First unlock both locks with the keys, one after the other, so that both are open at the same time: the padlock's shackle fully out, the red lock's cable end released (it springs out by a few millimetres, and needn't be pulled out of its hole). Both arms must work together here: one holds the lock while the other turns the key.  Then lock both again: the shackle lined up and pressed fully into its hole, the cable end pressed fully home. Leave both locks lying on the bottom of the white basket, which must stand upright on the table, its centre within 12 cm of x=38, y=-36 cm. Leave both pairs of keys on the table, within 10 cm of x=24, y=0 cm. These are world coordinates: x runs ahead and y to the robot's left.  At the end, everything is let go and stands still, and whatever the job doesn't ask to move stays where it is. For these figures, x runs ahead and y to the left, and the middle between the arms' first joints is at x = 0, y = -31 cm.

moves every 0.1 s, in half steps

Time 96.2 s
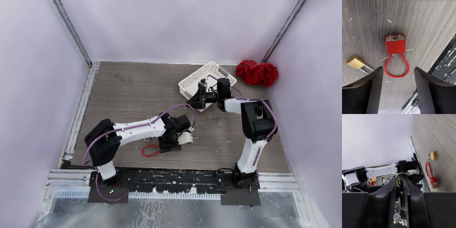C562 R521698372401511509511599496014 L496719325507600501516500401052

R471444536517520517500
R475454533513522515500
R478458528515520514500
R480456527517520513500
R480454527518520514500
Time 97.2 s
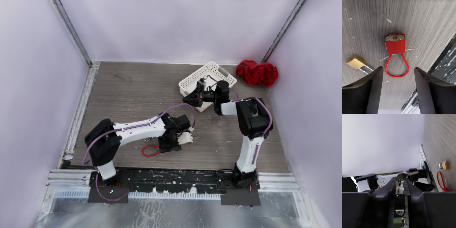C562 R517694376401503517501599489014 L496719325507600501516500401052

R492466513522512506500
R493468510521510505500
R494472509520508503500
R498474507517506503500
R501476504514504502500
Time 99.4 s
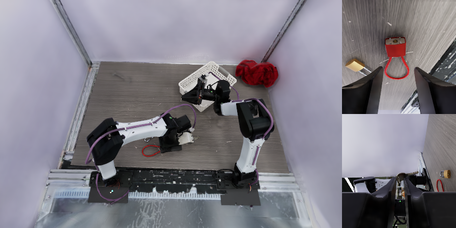C562 R516690378403500522499600499014 L497721325505600500517499401052

L528536512503492498500
L531534512502492496500
L527526510504492495500
L520526507503494498500
L514522505503496498500
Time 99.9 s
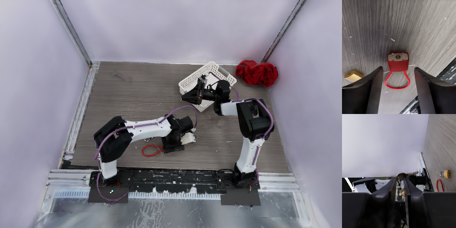C562 R516690378403500522499600499014 L500726326505600500520499402052

L510520503
L507522500
L503524498
L500524497
L496526495
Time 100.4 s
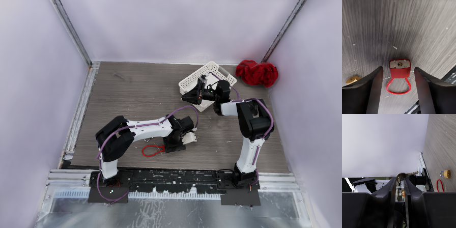C562 R516690378403500522499600499014 L502728327507600501520500402052

L493528493
L489530491
L487530489
L487526489
L489522491
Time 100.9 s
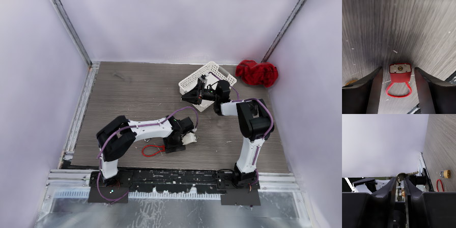C562 R516690378403500522499600499014 L502730327508600501520500402052

L489518491
L489518491
L489518491
L489516491
L495510494
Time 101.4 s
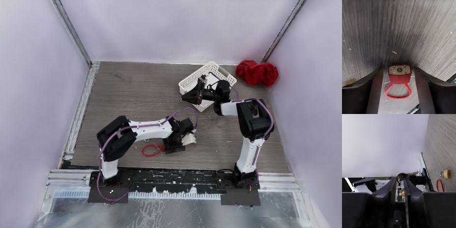C562 R516690378403500522499600499014 L501731327507600502521500402052

L494510495
L494510495
L494510495
L494510495
L494510495
L494510495
L494510495
L494510495
L494510495
L494500495
L494490495
L495492496
L495492496
L495494496
L498494497
L498496497
L496496498
L495496496
L495496496
L495496496
L495496496
L498496497
L499496498
L499496498
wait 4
L504498502
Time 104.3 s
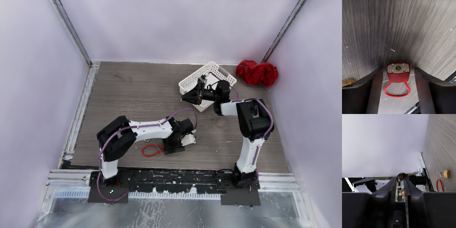C562 R516690378403500522499600499014 L500731326505600501521500402052

L505498504
L505498504
L505498504500500497460
L505498504500500497460
L505498504500500497460
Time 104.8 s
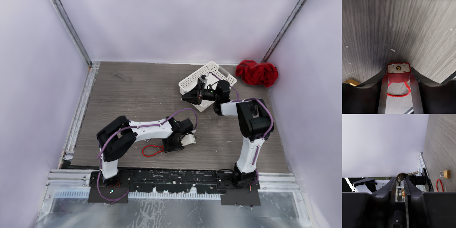C562 R516690378403500522499600499014 L500731326505600501521500402034

L505498504500500497467
L505498504500500497467
L504498502500500497467
L504498502
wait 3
L501490502
L501484502
L503466500
L504448502499498496490
L507436502492492489490
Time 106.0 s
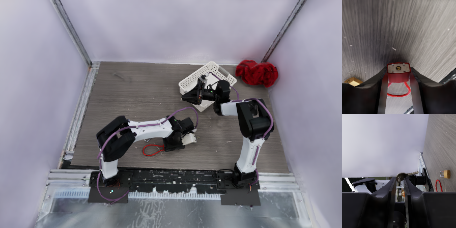C562 R516690378403500522499600499014 L501728327507600501521500402034

L501432502484486482490
L498440501476478473490
L496446501469474471490
L499450496465472466490
L506452491461472464490
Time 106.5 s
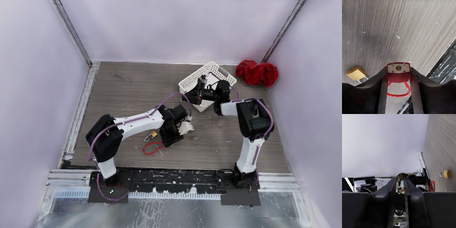C562 R516690378403500522499600499014 L501718330523597492533484407034

L511452487462472461490
L511452485461472459490
L511454485459472461490
L509456481458472459490
L510458483457472457490
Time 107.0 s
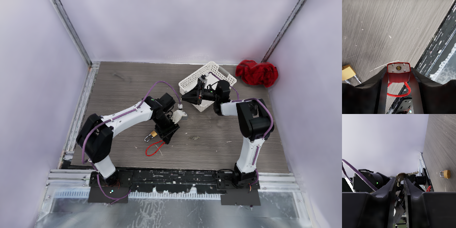C562 R516690378403500522499600499014 L500711332546587480544459420034

L513456483458472456490
L517452490459474453490
L524450495460474452490
L524452502460474452490
L525456507460472452490
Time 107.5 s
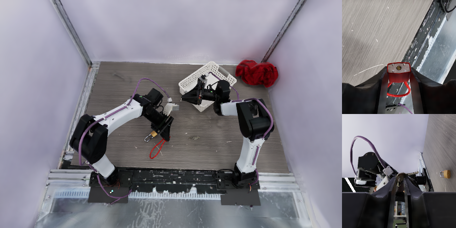C562 R516690378403500522499600499014 L500706334565572475546436438034

L525454511461472449490
L526452516462472448490
L526448518464474447490
L526446523466474446490
L523444525467474448490
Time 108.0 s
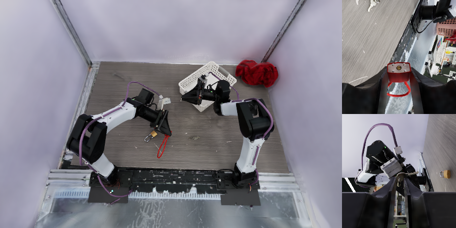C562 R516690378403500522499600499014 L501703338585548479540415467034

L522442526468476446490
R496500495500498500500 L521438529471478450490
R493500490 L520436530475480452490
R483500473500494500500 L517432530479484454490
R472500458498492501500 L514434532481484454490
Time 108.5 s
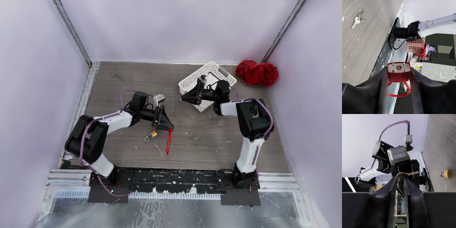C562 R515690377402500521499600499014 L504698344597524491523403490034

R466502443498488501500 L510440530482486459490
R468502439498490501500 L506454525484488465490
R476500443500492500500 L504462519487492472490
R483492453 L501466512494494478490
R486486461504496502500 L498474507497496482490
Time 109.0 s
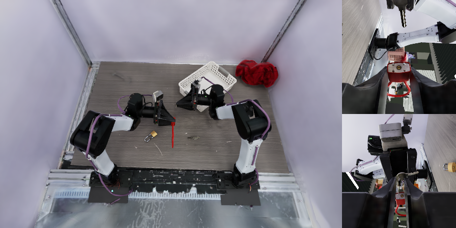C562 R509692369401500514500600496014 L506692348600507497507400501034

R490484465 L495484504498496487490
R489486468 L495494504497496490490
R492488469503498500500 L495500504497496492490
R494486472 L495504504498496494490
R496486474 L495506504
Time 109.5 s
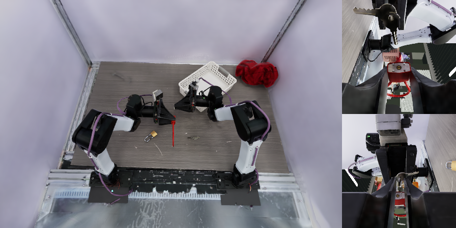C562 R507692366401499512499600497014 L506690349600503498503400503034

R494490472502498499500 L495506504
R496492474 L495508504
R498492477 L495508504
R501494482 L497506502
R503496483
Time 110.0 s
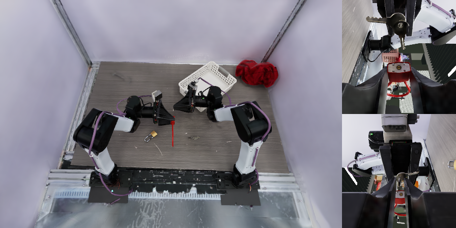C562 R506690364401499511499600498014 L505691349600501499501400503034

R503498483
R503498483
R502498486
R500498493
hold
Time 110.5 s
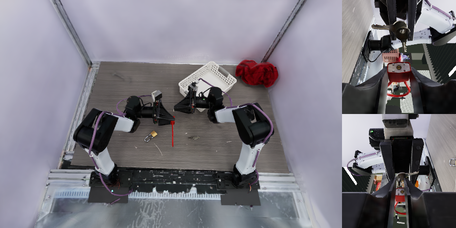C562 R506690362401499511499600499014 L505691349600501499501400503034

R500506500
R500504500
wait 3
R499502496501498502500
R499502491504496502500
R497502485507494500500
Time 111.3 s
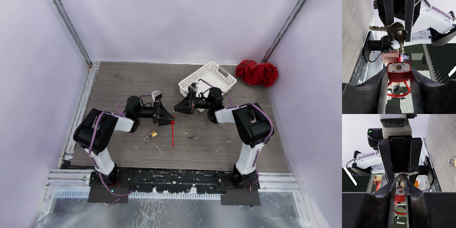C562 R506690362401500511500600498014 L505691349600501499501400503034

R496500481510492500500
R495500479513492501500
R495500476513490501500
R498496477513490501500
R499494478514490502500
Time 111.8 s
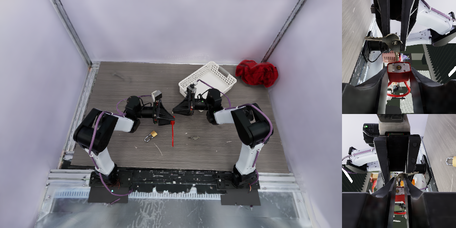C562 R505692360400500509500600503014 L505691349600501499501400503034

R500492480511490502500
R500492480511490502500
R500492483510490503500
R500492483508492501500
R502492486507492502500
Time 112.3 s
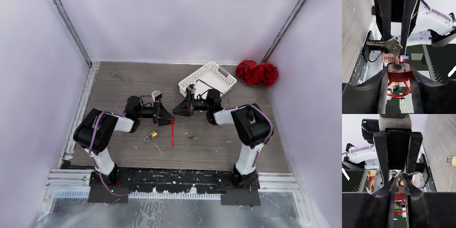C562 R504692358400500507501600506014 L505691349600501499501400503034

R502492486507492502500
R503492488506492501500
R502492489506494501500
R503492490504494502500
R501494494
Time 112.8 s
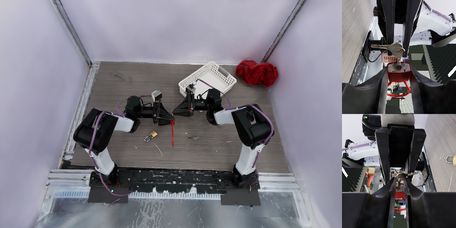C562 R504691357400500505500600508014 L505691349600501499501400503034

hold
hold
hold
hold
hold
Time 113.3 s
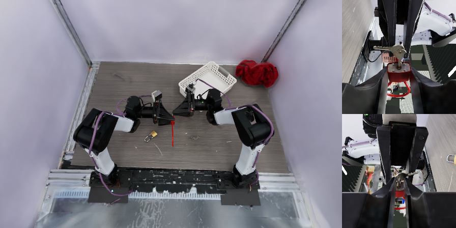C562 R505691356400499503499600509014 L505691349600501499501400503034

hold
R500504503
R500504503
R501506502
R501506502
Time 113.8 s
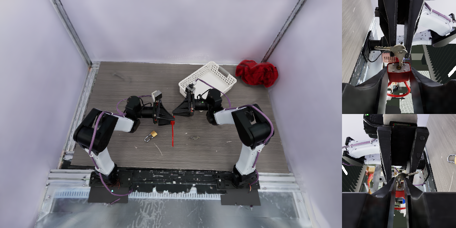C562 R505690356400499503499600509014 L505691349600501499501400503034

R500506503
R500506500
R500506497
R499506496
R500506493
R500506493
R499504491
R498502494
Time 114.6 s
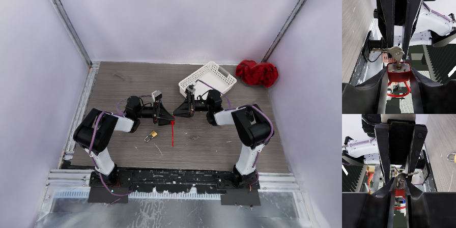C562 R505691355400499503499600508014 L505691349600501499501400503034

R498500494
R499498496
R499498496
R499498496
R499498496
R499498496
R499496498
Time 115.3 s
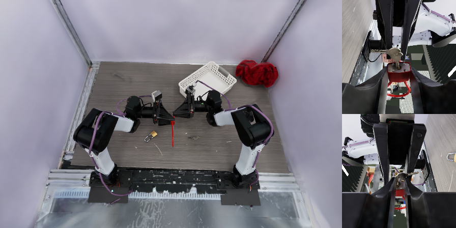C562 R505692355400499504499600507014 L505691349600501499502400503034

R499496498
R499496498
R499496498
hold
hold
hold
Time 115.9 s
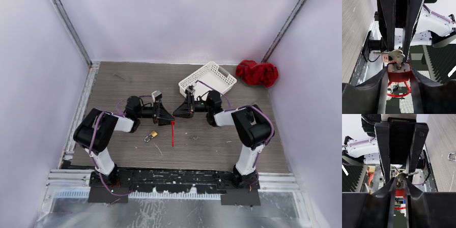C562 R504691355400499503499600508014 L505691349600501499502400503034

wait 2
R500500497
R501500494
R500500490
R499500486
R499500486
R498500484
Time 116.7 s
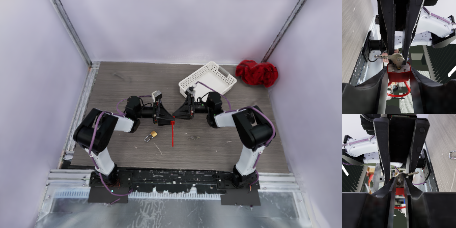C562 R504691353400499504500600507014 L505691349600501499502400503034

R497500490
R500500493
hold
hold
hold
hold
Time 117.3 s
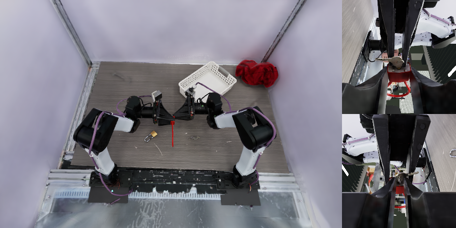C562 R504691352400499504500600507014 L505691349600501499502400503034

R496500498503500500490
R494500499
R493500500503500500514
R492500499
R489500498
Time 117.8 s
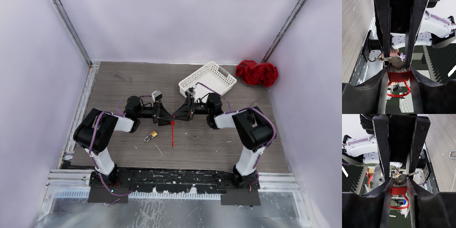C562 R504691352400499505500600508026 L505691349600501498501400503034

R490500497502498499491
R493500500502498499490
R495498504502498499492
R498498511
R499496516
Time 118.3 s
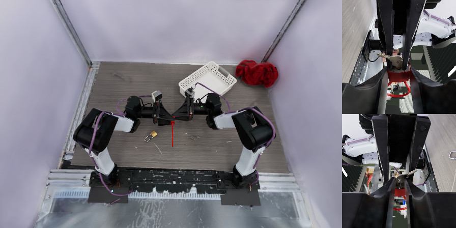C562 R503691351400499505500600508017 L505691349600501499501400503034

R499496518
R497496517
R499496516
R499496516
R501498514
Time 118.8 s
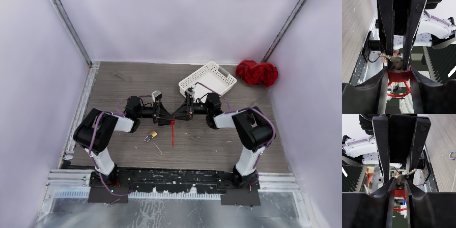C562 R503691352400500505500600508017 L505691349600501499501400503034

R501498514
R499498513
R500502510
R500502507
R500502507
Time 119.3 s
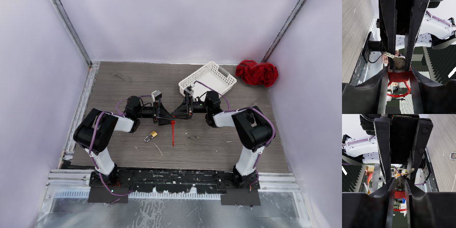C562 R502690353400500503500600509017 L505691349600501500501400503034

R502502506
R501502504
R502502503
R502502503
hold
hold
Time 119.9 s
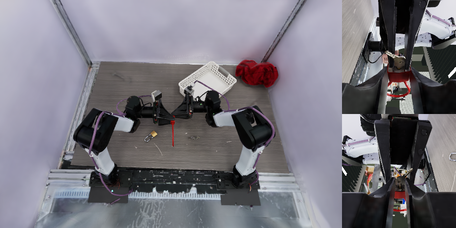C562 R503691353400500503500600509017 L505691349600501500501400503034

hold
hold
R499502498498500501483
R499502498498500501483
R499502498498500501487
R499502498500500500487
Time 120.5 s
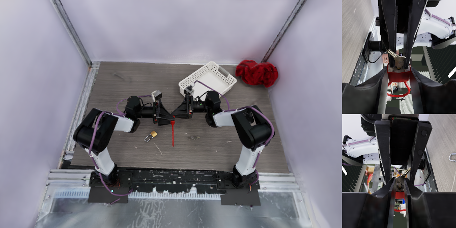C562 R503691353400499503499600509014 L505691349600501500501400503034

R500502497500500500487
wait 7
R500502490
R500502483
R500502483
R501500487
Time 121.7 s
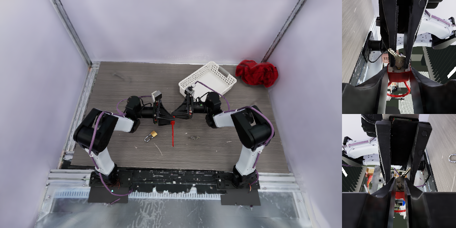C562 R503691353400499505499600509014 L505691349600502500502400504034

R501498487499498496490 L500496500
R501498487499496491490 L501496502
R501500487498496484490 L501496502
R501500487496496478490 L501496502
R499500488497496472490 L500496503
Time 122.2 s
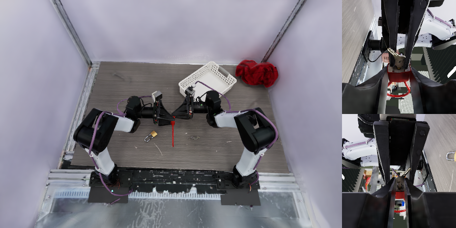C562 R503691353400504506505600508014 L505691349600502499502400504034

R497500490496494471490 L500496503
R499502488495494466490 L500496503
R499504488494496465490 L500498503
R499504488496498461490
R501504487497498458490
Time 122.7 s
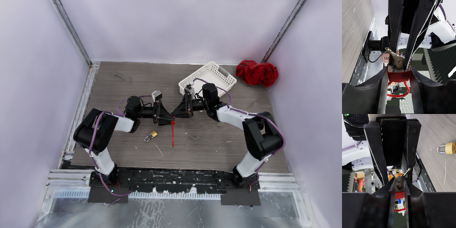C562 R503691353403522504522597506014 L505691349600501499502400503034

R501504487496498454490
R502506486496498451490
R505506484496498446490
R507506483495498442490
R509506481494498440490
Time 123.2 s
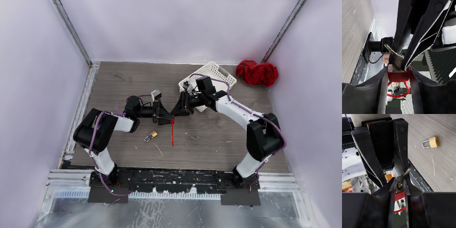C562 R503692354412548505548588505014 L505691350600501500501400502034

R507510480491496440490
R507512480490496438490
R509512479490496438490
R509510479490496438490
R511510477491498440490
